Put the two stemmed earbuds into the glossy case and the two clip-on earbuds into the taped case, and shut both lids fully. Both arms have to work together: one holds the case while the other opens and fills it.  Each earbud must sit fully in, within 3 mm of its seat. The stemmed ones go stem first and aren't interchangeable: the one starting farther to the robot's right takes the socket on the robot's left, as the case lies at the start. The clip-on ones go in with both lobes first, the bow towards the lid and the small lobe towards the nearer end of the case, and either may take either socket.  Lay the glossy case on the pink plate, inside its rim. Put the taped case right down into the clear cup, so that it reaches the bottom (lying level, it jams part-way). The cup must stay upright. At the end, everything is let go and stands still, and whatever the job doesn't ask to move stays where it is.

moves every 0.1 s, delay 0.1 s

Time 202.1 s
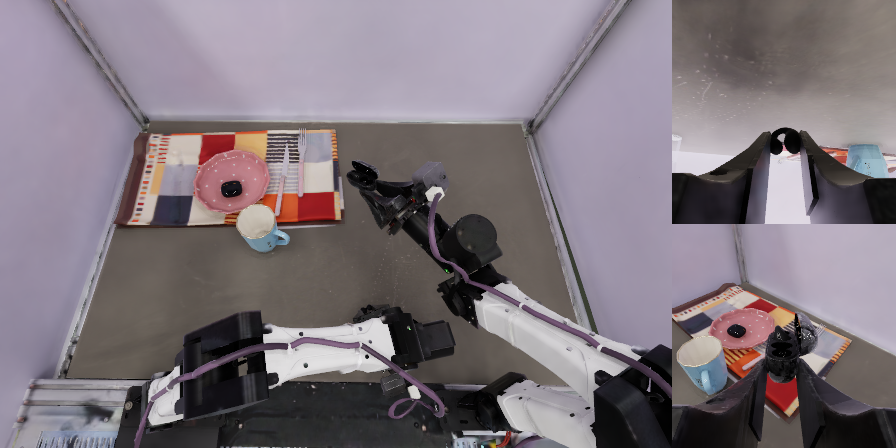C563 R514633343432486572573500569025 L516691298492594534406505466026

L494507507506503506490
L495506506505503504490
L494504505504502504490
L493504504504502504490
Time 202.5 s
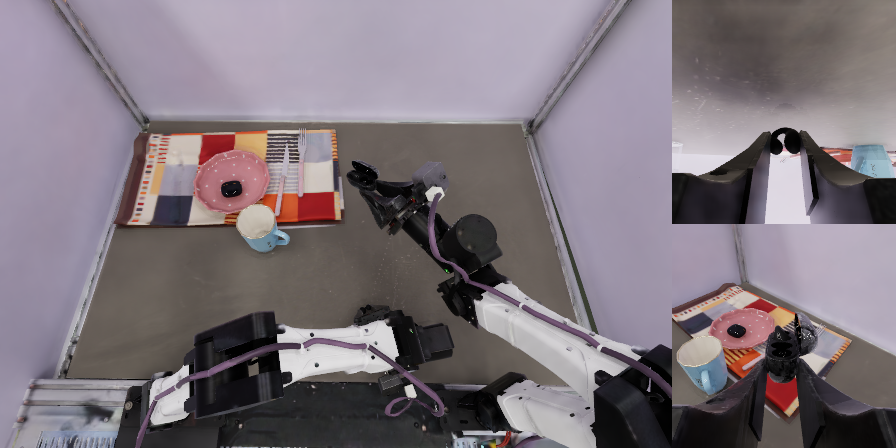C563 R514633343432486572573500569025 L516695299490593536406503467026

L493503504504502504490
L493505504504502504490
L492505504504502505490
L492504504504502505490
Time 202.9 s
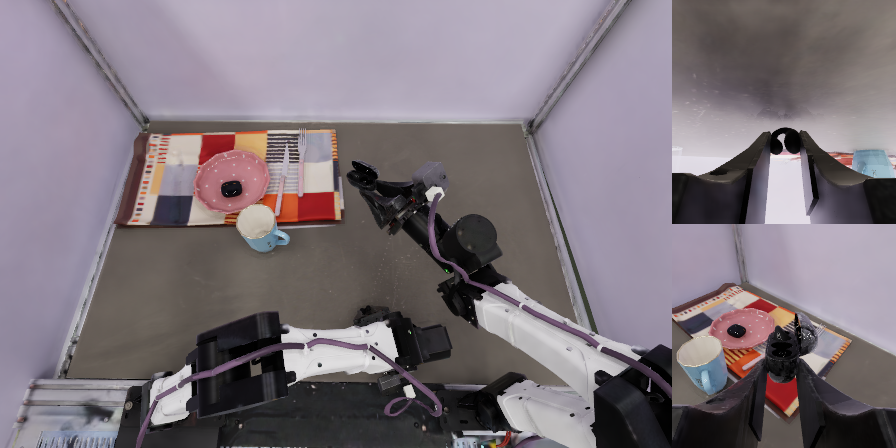C563 R514633343432486572573500569025 L516697299491593536406503467026

L493503504503502505490
L493500504503502504490
L493498504503502504490
L492497503503502504490
